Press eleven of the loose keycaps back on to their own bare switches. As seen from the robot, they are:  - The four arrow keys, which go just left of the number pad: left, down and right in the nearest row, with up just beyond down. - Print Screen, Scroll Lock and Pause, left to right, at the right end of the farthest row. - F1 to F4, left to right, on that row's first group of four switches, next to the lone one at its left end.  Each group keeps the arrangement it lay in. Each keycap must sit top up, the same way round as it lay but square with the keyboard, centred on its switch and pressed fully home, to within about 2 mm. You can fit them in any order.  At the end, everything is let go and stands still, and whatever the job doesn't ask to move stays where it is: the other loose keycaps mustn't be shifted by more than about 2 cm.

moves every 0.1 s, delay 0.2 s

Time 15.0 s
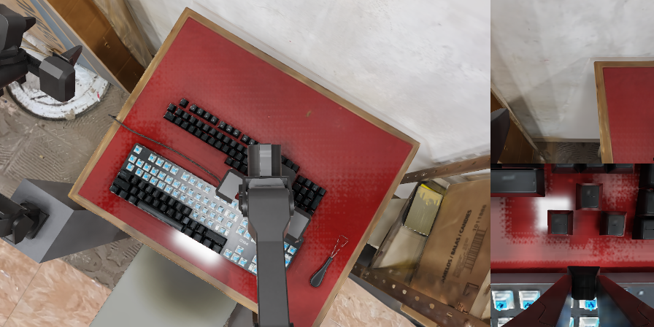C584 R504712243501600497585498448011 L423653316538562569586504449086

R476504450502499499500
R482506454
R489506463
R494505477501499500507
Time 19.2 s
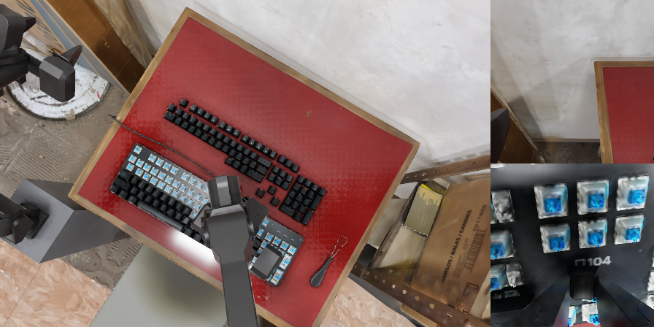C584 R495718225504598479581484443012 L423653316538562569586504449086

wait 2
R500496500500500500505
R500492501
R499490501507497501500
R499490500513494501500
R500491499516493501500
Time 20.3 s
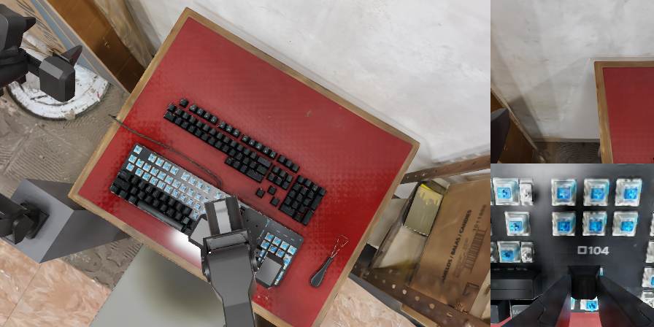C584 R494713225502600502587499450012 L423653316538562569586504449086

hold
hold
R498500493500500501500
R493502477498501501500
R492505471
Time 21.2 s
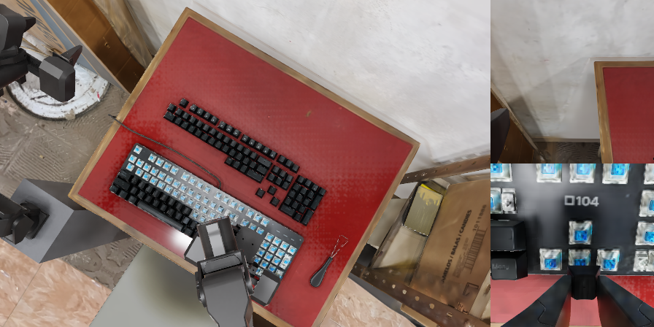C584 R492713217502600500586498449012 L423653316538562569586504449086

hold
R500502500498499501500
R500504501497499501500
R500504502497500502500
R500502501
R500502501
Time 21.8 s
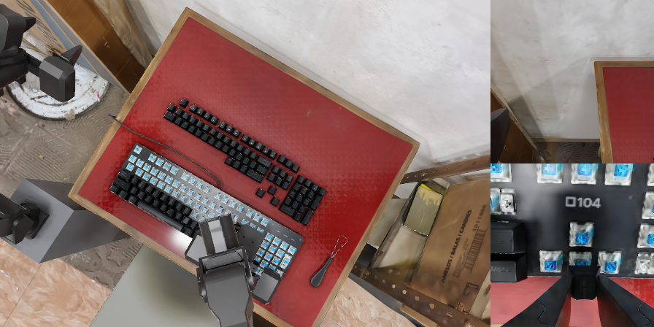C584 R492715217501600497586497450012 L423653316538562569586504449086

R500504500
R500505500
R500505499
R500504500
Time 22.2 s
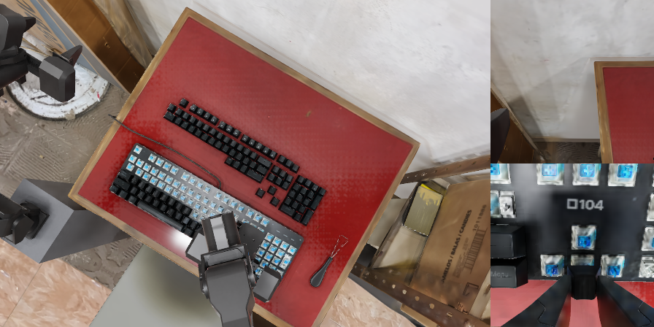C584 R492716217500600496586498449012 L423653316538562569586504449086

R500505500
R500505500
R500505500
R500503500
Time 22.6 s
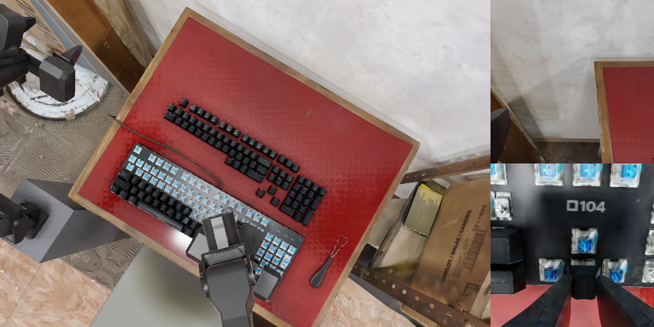C584 R492717217500600496586498449012 L423653316538562569586504449086

hold
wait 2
R500501500500500500514
R500501500500500500512
R500501500500500500506
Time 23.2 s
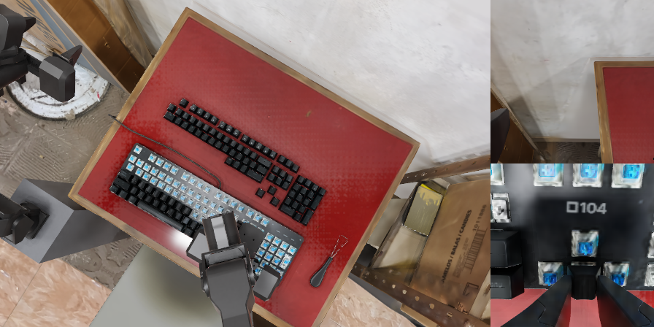C584 R492718217500600496586498449016 L423653316538562569586504449086

hold
hold
hold
hold
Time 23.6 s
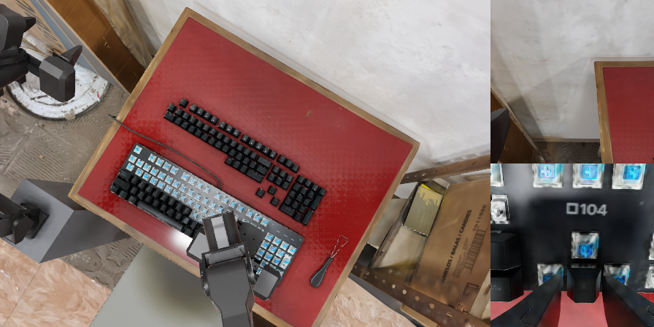C584 R492718218500600496586498449022 L423653316538562569586504449086

hold
R500494500
R500489499
R499486500
R499485500
R499490500
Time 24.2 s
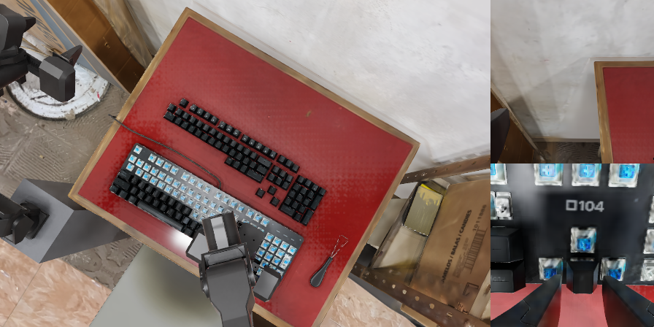C584 R492715217500600496586498449022 L423653316538562569586504449086

R500496501
hold
hold
hold
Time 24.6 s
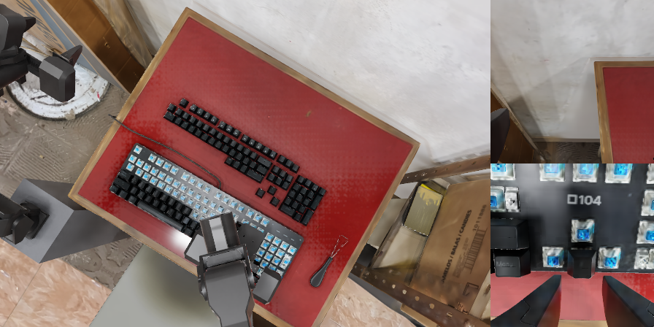C584 R492713217500600496586498449022 L423653316538562569586504449086

R501499505
R505498517
R511497533
R518497546
R524499555501501500500
R531503556
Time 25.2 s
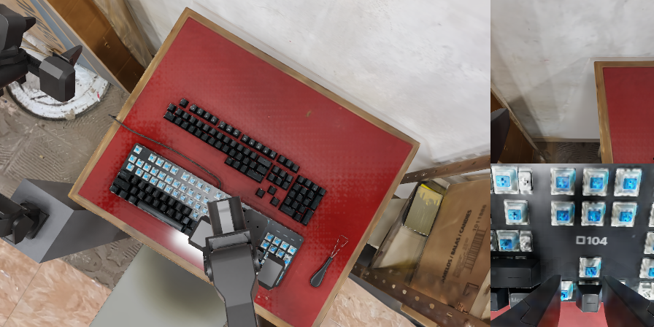C584 R496712229500600496586498449022 L423653316538562569586504449086

R535506553
R535508544
R530508534500501500500
R520506520
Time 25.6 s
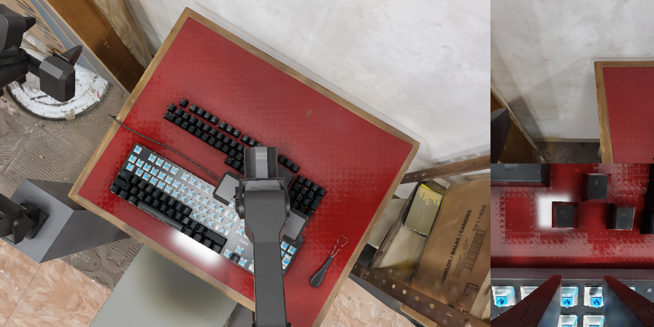C584 R509714250500600496585498448022 L423653316538562569586504449086

R508503508
R502501501
hold
hold
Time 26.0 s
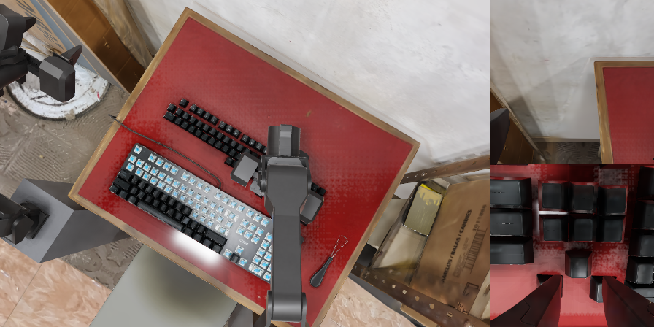C584 R514716255500600496585498447022 L423653316538562569586504449086

hold
R499506500
R499511500500501500500
R500511500
R500509500
R500509500
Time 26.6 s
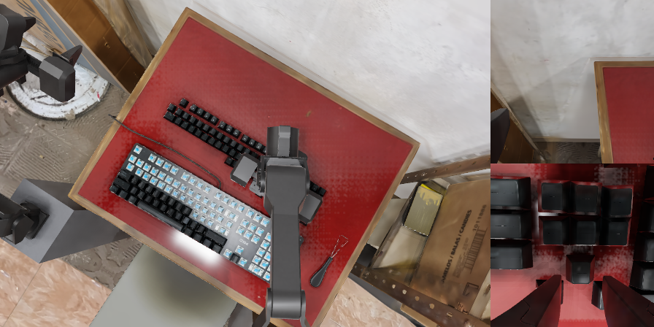C584 R513719255500600496585498447022 L423653316538562569586504449086

R500508499
R500505499
R500504500
R500502500
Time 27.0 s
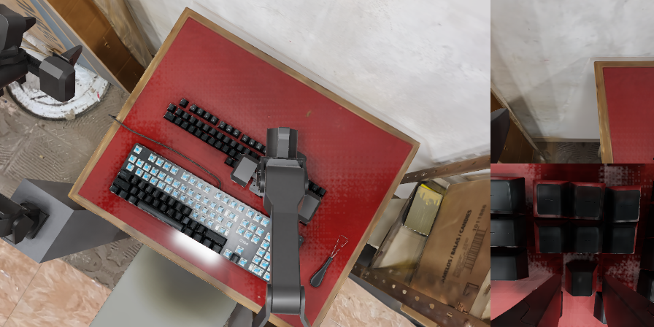C584 R513722255500600496585498447022 L423653316538562569586504449086

R500501500500500500486
R500501499500500500486
hold
hold
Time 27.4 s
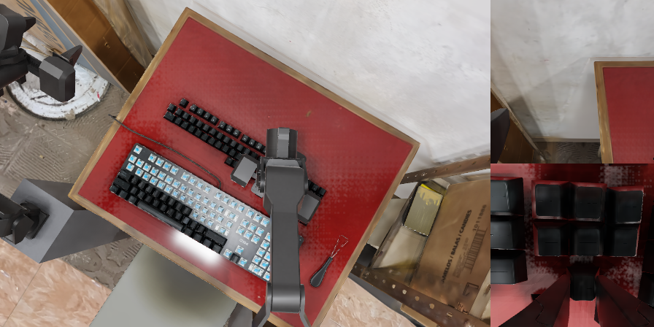C584 R513723255500600496585498447012 L423653316538562569586504449086

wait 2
R500495500
R500491501
R500487501
R500485501
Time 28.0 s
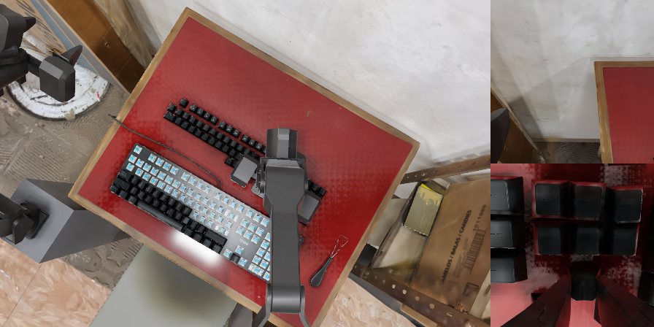C584 R513721255500600496585498447012 L423653316538562569586504449086

R500490500
R500491500
R500488500
R500490501
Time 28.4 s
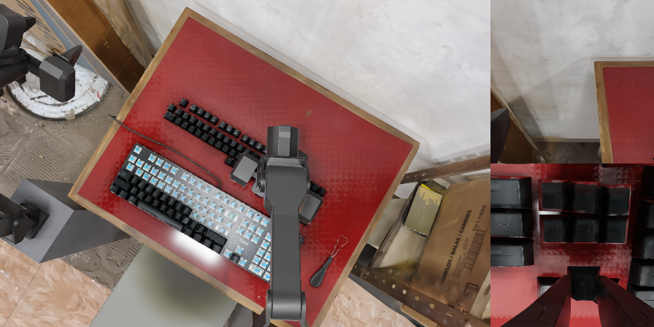C584 R513717255500600496585498447012 L423653316538562569586504449086

R500496501
hold
hold
hold
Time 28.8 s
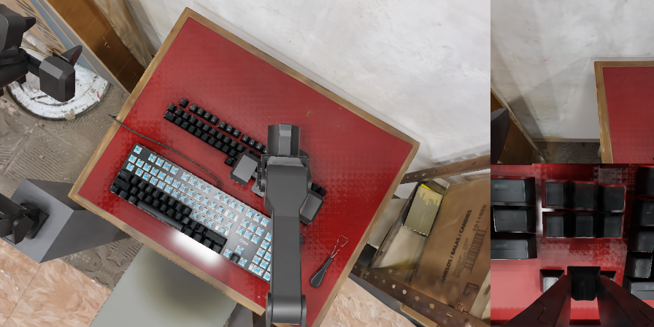C584 R513714255500600496585498447012 L423653316538562569586504449086

R497499497
R488497488
R478495477501499499500
R471494465
R468495457502499499500
R470498452
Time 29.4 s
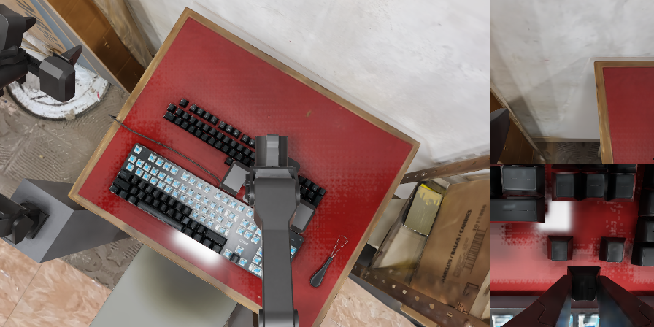C584 R506713247500600497586498448012 L423653316538562569586504449086

R475502450502499499500
R481505454
R487506463501499499500
R493504478
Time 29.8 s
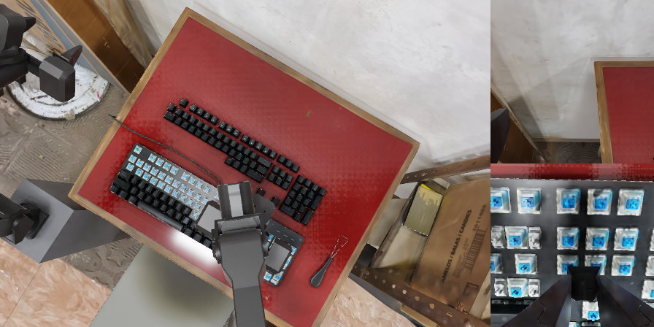C584 R497712229502600499586498449012 L423653316538562569586504449086

R497501491
hold
hold
hold
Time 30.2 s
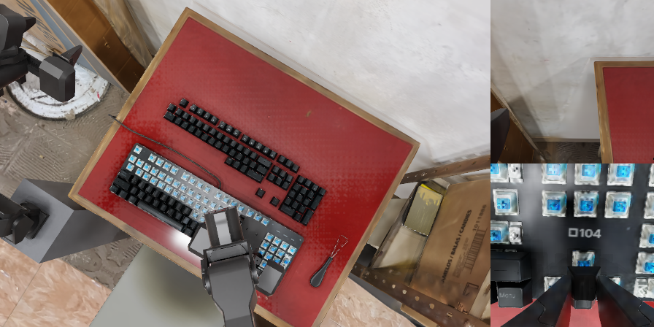C584 R494713221502600500586498449012 L423653316538562569586504449086

hold
R501502500
R501504501
R501504501501500500500
R500504500
R500505499
R500505500
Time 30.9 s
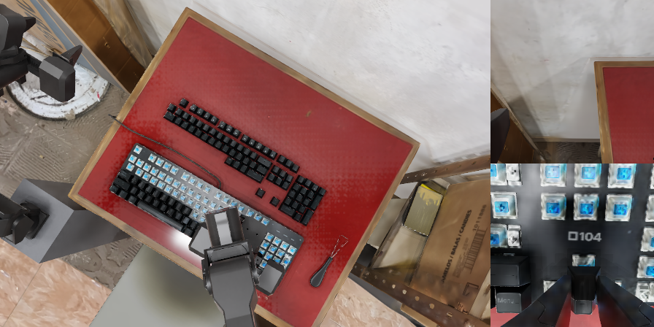C584 R495715222502600501586499449012 L423653316538562569586504449086

R500505501
R500505500
R500505500
R501505500
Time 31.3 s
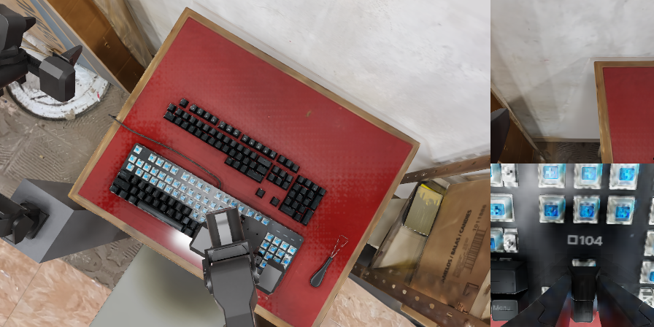C584 R495716222503600501586499449012 L423653316538562569586504449086

R501505500
R500502500
hold
hold
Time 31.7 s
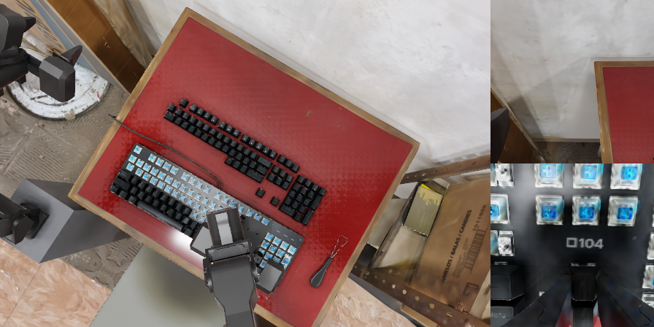C584 R495718222503600501586499449012 L423653316538562569586504449086

hold
R500501500500500500512
R500501500500500500512
R500501500500500500507
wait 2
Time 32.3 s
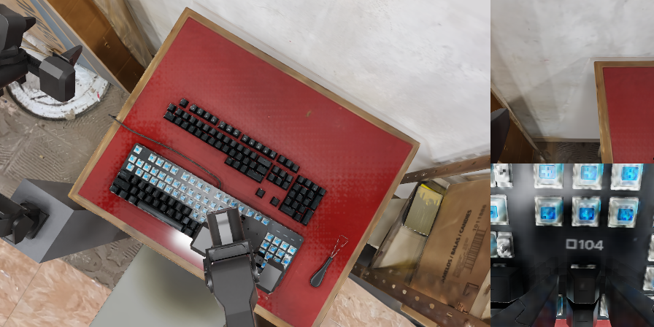C584 R495718222503600502586499449021 L423653316538562569586504449086

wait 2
R500495500
R499490500
R499486500
R499484500
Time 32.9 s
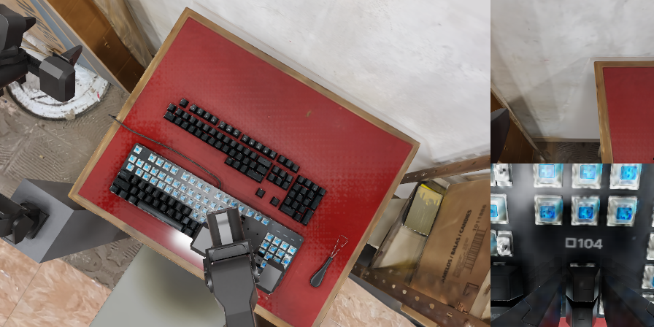C584 R495717222503600501586498449021 L423653316538562569586504449086

R500490500
R500496500
R500500500
hold
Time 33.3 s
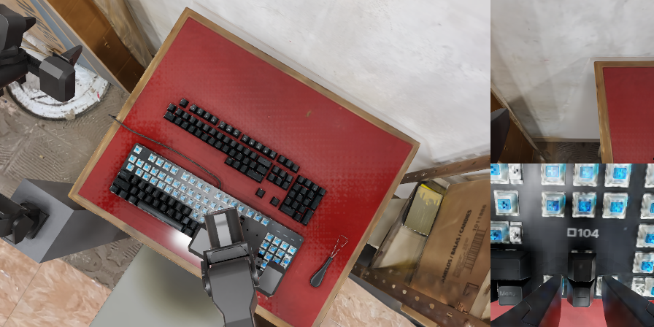C584 R495713221503600501586498450021 L423653316538562569586504449086

hold
R500500501500502500500
R501500503500505500500
R503499507500510501500
R505499510500515501500
R506499513500519501500
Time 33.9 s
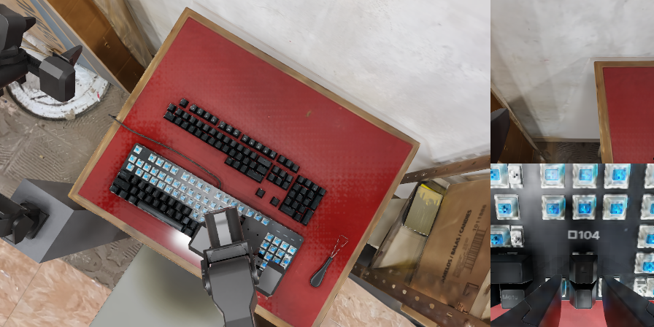C584 R495713223503600501583499444021 L423653316538562569586504449086

R507499515500523502500
R509498517500526502500
R511499518499528502500
R512500519499531502500
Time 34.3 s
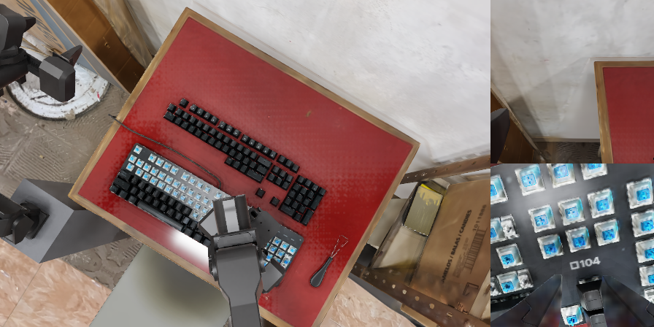C584 R497712229501600501562500422021 L423653316538562569586504449086

R513500519499532502500
R514500520500533502500
R515501520500533502500
R516502519499532502500
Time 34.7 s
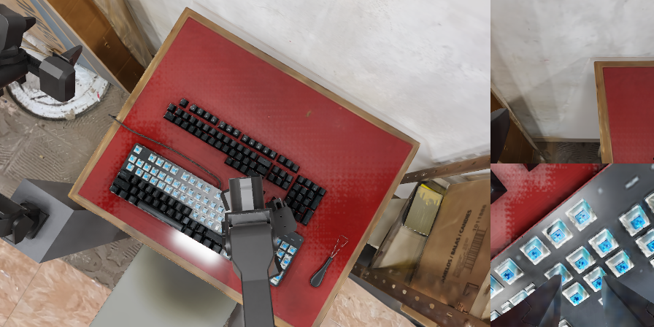C584 R502712237500600500524500403021 L423653316538562569586504449086

R516502518499532502500
R516502516500530501500
R515503515500528501500
R515503513499525501500
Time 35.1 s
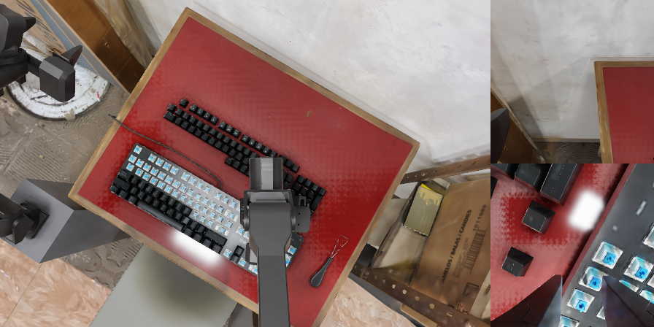C584 R508713245498600499479499402021 L423653316538562569586504449086

R512503511499521501500
R510503508499517501500
R508502506500513501500
R505500504500508500500
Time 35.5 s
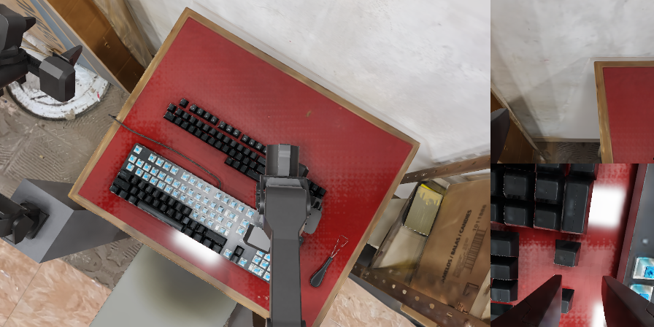C584 R514715250497600499451498413021 L423653316538562569586504449086

R502500502500503500500
hold
hold
hold
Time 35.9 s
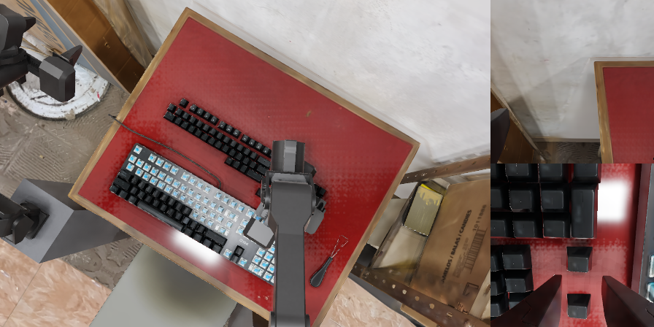C584 R515715251497600499445498416021 L423653316538562569586504449086

hold
R500506500
R500512501500499500500
R500516500
R500511500
R500509499
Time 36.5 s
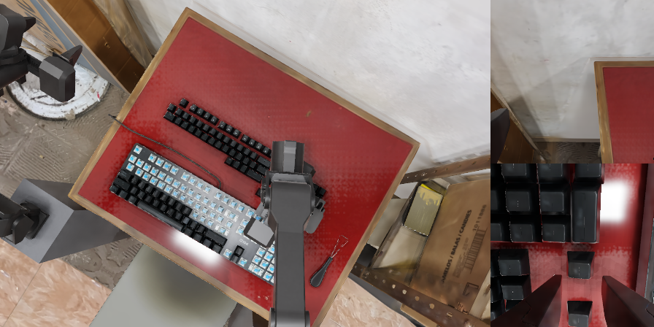C584 R515718251497600499446498416021 L423653316538562569586504449086

R500508500
R500508499
R500506500
R500504500
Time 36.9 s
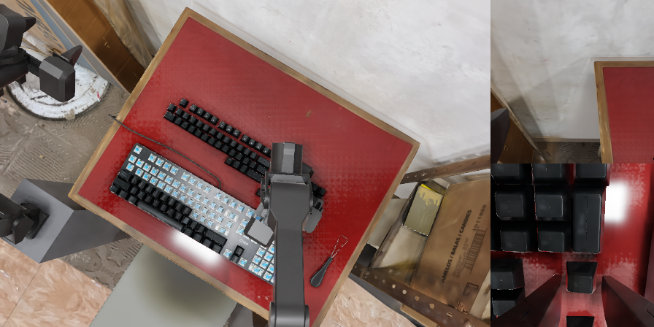C584 R515722251497600499446498416021 L423653316538562569586504449086

R500503500
R500501499500499500487
R500500500500499500487
R500500500500500500495
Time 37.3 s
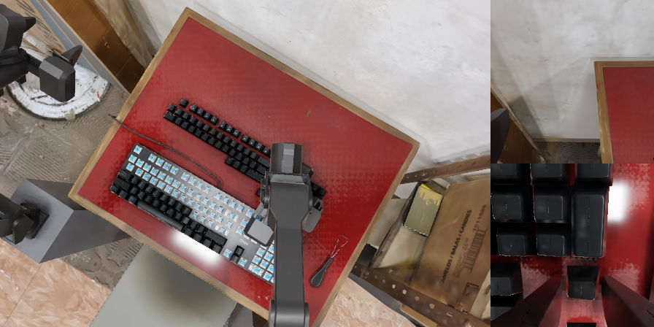C584 R515723251497600499446498416014 L423653316538562569586504449086

hold
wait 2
R500495499500500500504
R500491500
R500487501
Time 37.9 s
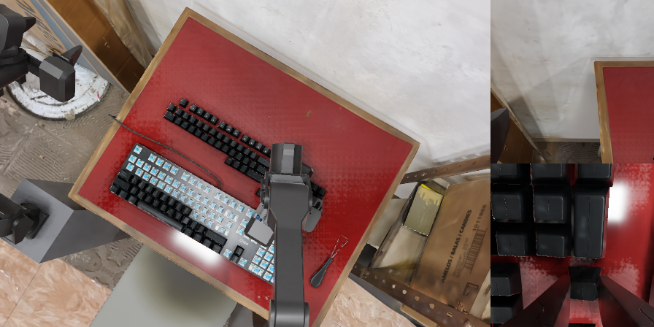C584 R515722251497600499447498415012 L423653316538562569586504449086

R500485501
R500490501
R500490501
R500488500
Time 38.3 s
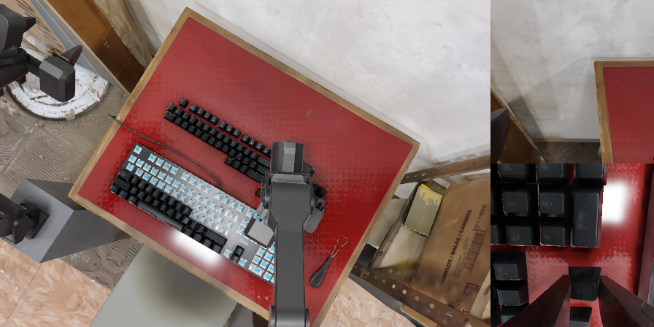C584 R515718251497600499447498415012 L423653316538562569586504449086

R500486501
R500492501
R500497501
hold
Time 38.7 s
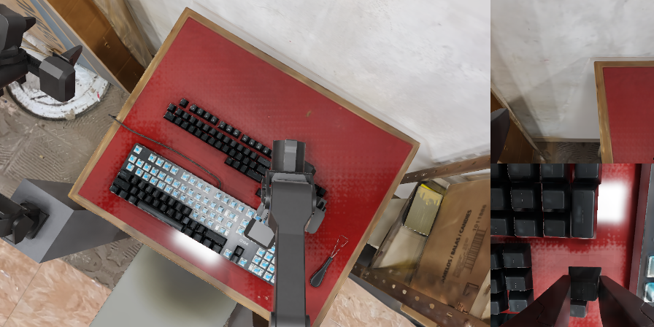C584 R515714251497600499447497415012 L423653316538562569586504449086

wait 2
R497499497
R489497488
R479496476501499499500
R472496465
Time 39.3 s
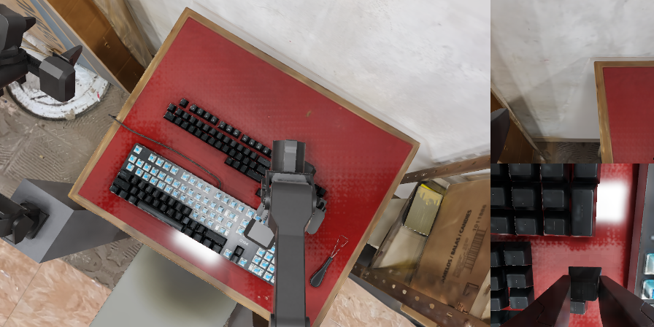C584 R513713249497600499447498415012 L423653316538562569586504449086

R470498456502499500500
R472501451
R476504451502500499500
R482506455
